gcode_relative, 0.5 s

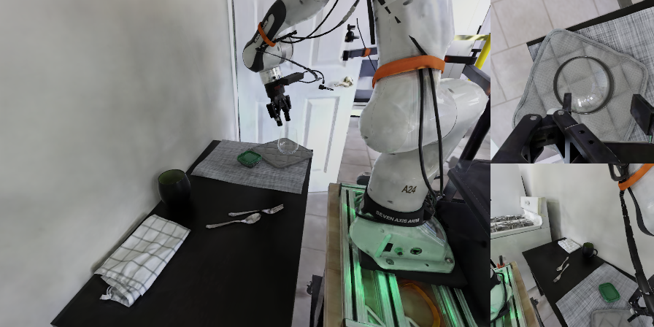R 325 -443 156, -33 13 -94, 35 94 1, 59. Camera 176 502 556, 28 -80 -54, -95 -30 -4

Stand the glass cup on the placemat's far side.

G91 G1 X-6.8 Y-3.3 Z-9.3 A0.4 B0.1 C2.3 S83.4
